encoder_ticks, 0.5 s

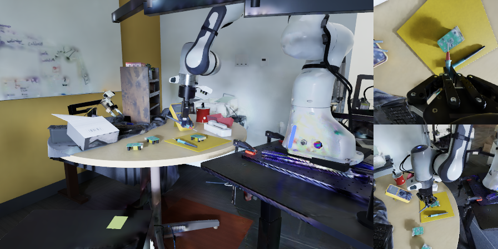R joints -9 20 21 -140 -10 163 -39, 493 131 87, 7 8 -99, -84 54 -2, 11. Camera -335 761 304, 77 -60 -21, -62 -79 -1
1943,2280,2285,460,1930,3901,1608,11

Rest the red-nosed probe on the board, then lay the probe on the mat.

1886,2291,2330,427,1976,3965,1566,0
